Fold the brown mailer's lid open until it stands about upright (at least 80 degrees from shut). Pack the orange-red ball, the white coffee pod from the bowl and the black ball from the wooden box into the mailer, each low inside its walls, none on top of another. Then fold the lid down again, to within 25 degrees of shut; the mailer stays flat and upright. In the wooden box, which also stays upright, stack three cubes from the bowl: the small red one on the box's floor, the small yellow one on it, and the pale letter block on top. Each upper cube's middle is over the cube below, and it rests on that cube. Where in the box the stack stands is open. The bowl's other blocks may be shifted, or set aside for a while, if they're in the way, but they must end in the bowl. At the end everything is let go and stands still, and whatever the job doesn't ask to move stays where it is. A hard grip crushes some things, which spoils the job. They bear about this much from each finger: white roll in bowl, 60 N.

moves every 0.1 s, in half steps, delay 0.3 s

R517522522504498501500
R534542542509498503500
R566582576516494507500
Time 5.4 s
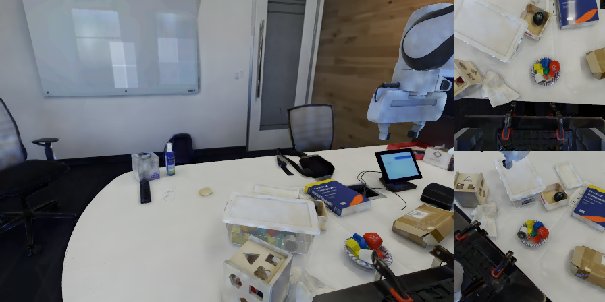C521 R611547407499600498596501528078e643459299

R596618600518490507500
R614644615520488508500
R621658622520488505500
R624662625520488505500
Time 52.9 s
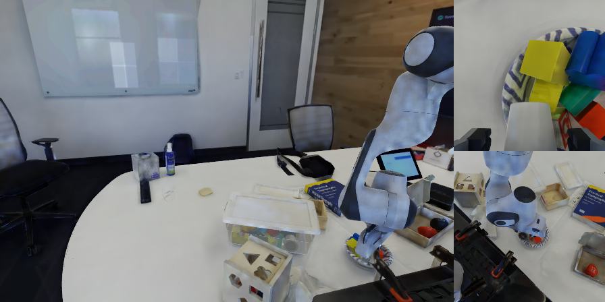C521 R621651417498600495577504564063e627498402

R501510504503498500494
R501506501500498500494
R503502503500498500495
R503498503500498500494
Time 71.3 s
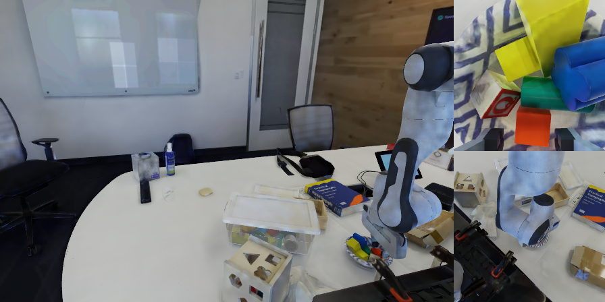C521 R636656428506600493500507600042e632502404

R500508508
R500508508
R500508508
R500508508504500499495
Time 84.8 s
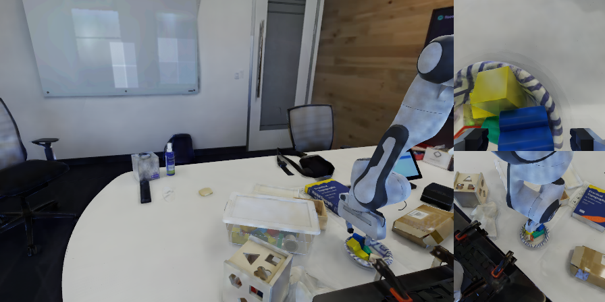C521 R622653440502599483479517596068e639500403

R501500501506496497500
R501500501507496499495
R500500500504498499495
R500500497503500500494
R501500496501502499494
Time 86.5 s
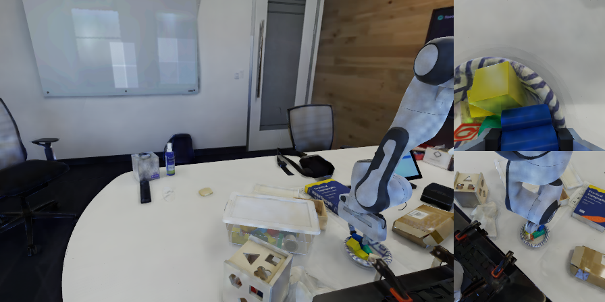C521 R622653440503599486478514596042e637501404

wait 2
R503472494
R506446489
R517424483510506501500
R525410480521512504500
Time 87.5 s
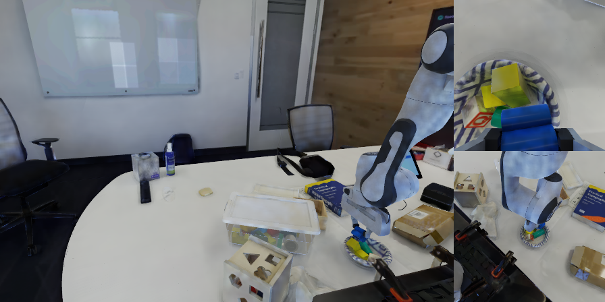C521 R624644440501600493481507598042e637494400

R531536471511508500500
R507528490506504500500
R497520500
R497512506
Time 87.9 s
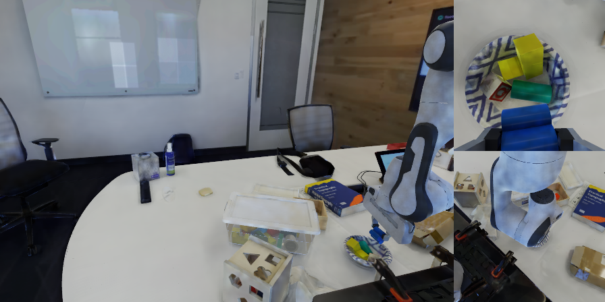C521 R636642432498600509491491599042e637491398

R503512506
R507512504
R509512506
R507512504
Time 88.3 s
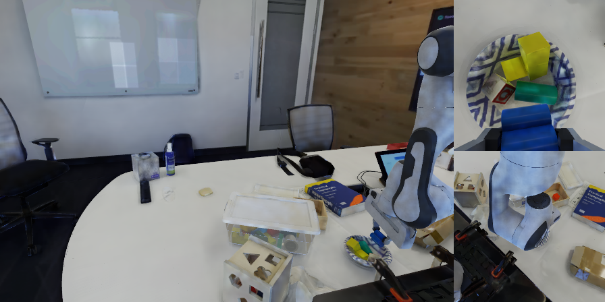C521 R635643431497599511492489599042e636493400

R506512506
R503512506
R503512506
R500510506
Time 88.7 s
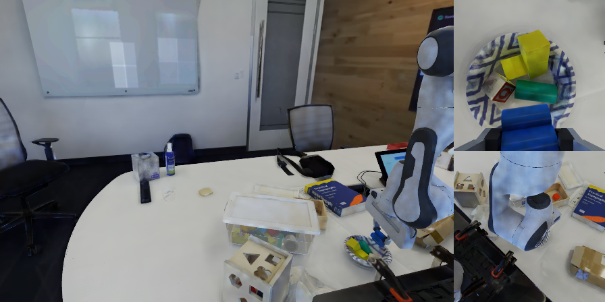C521 R635643431497599511492489599042e635493400

R501506504
R501502504
hold
hold
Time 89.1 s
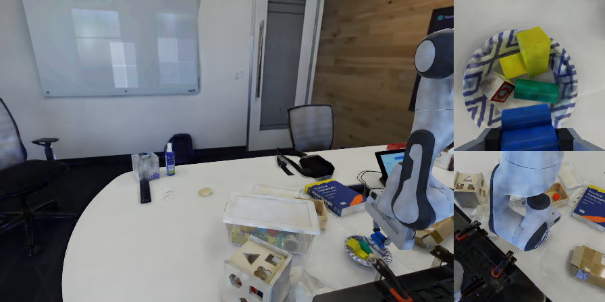C521 R636645431498599511493489599042e635494400

hold
hold
hold
hold
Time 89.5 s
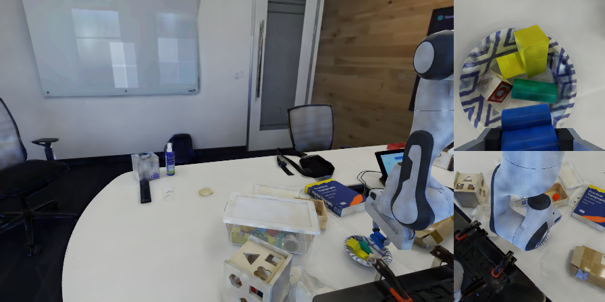C521 R636645432498599511492489599042e635495401

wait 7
R501518499489500497500
R500538500477500495500
R499546501477500497500
R494548509484500499500
R496548507492500500500
R496548504
R494538503
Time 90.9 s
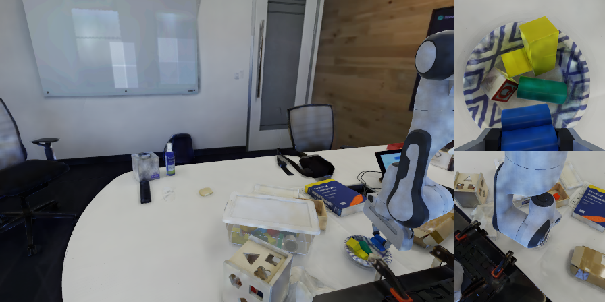C521 R636648431501600503492497600042e636496401

R494528506
R494518506499500501517
R493514507499500501517
R493512504499500501510
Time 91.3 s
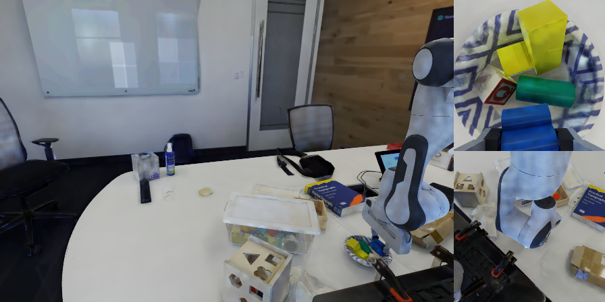C521 R637652431501600500492500600042e636499403

R493512504
R494510503
R497508503
R500504500
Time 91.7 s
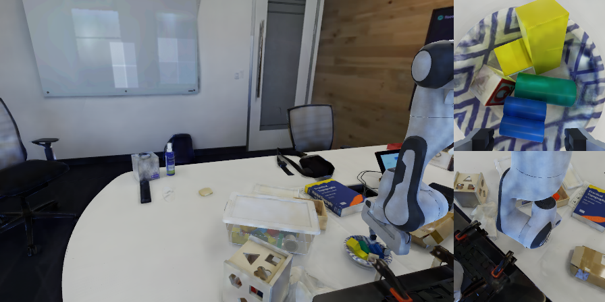C521 R636653431501600501492500600058e636500403

hold
R500474494
R497448489
R489422489500490497511
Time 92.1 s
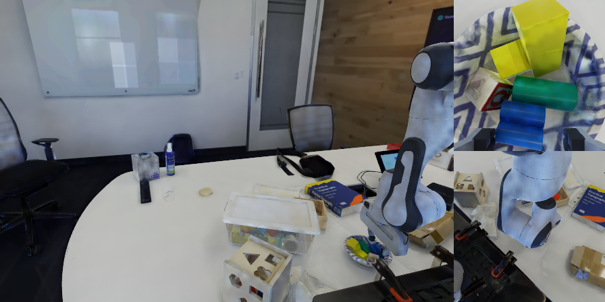C521 R636655432501600500492500600056e637501404

R480396486501480493511
R446402486504466487506
R415416487505458483500
R387436484504454479500
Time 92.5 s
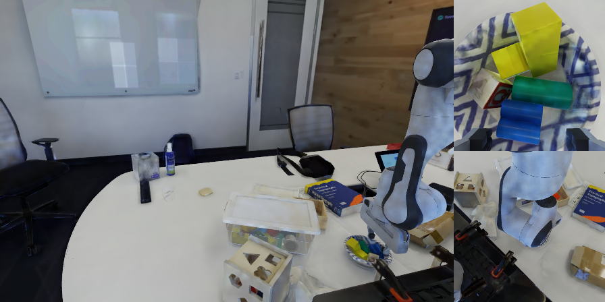C521 R636653432501600500492500600062e637500403

R373452481504452479500
R398480490504464482500
R431504496504478487500
R477502497504492490500
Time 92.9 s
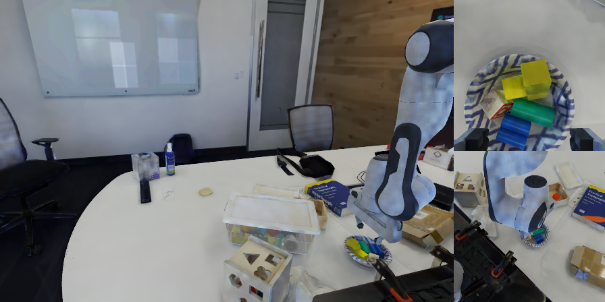C521 R623643433506600503470499595067e624491397

R508498497503500494500
R518494498503502494500
R513492498
R506492497
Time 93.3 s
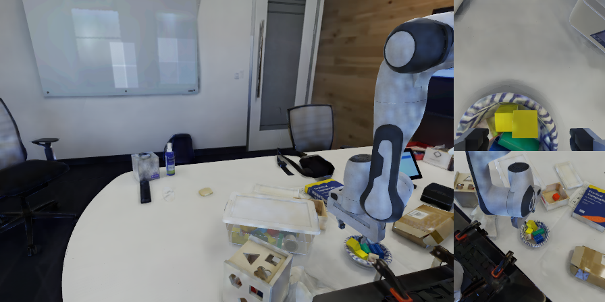C521 R610642431511599505456500590067e609490394

R501492496
R501492496
R501492496
R500494494
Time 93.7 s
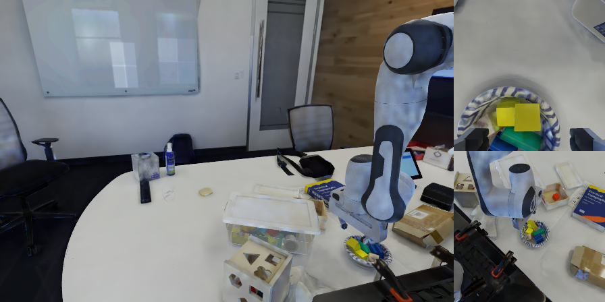C521 R612642432512599505457500590067e609491394

R499494493
R497496494
R499496496
R500496500
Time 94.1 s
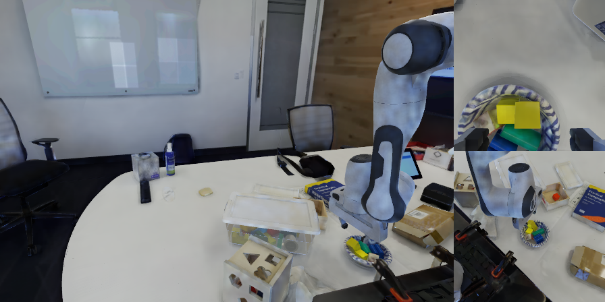C521 R613642432514599506456501590067e608491393

R500496500
R500496500
hold
hold
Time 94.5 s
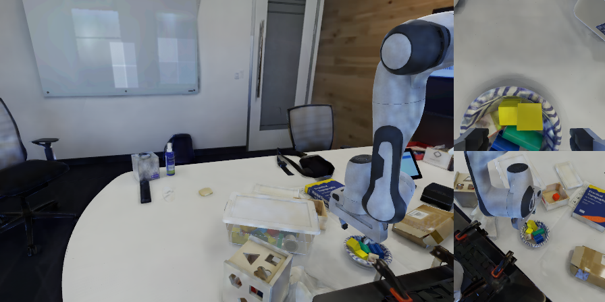C521 R612642431514599506457500590067e607491393

hold
hold
hold
hold
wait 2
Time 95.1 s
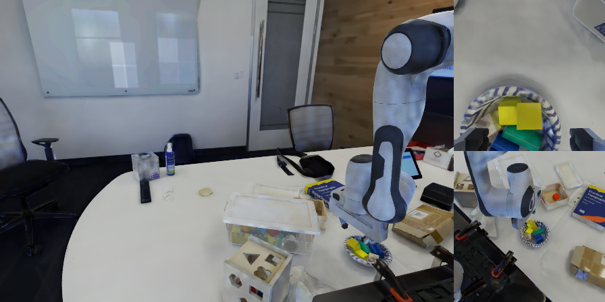C521 R612641431514599507457500590067e607490393

hold
R506518508500500500495
R509538514499502501495
R510550515499502501494
R510564515501500501494
R504568516501498501495
R503568514
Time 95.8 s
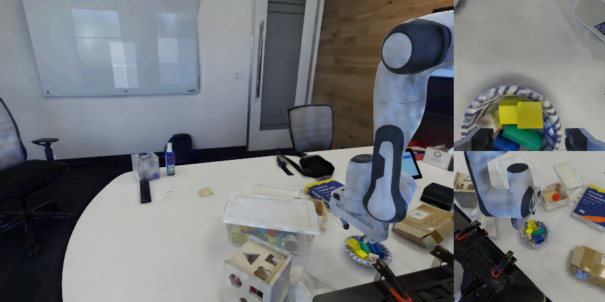C521 R613642431514599506458500591060e607491393

R502560516500498500496
R502550516
R499538513
R496530510501500501505
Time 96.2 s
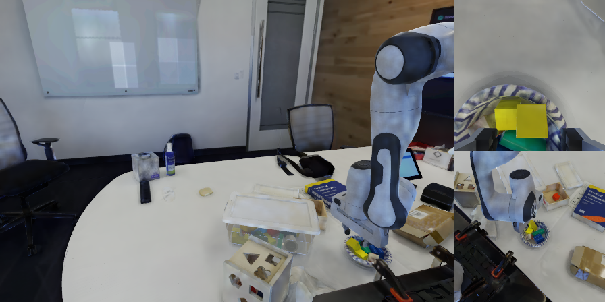C521 R614647431513599506458500591053e607496396

R496526507
R496524507
R496522507501500501495
R496522507501500501495
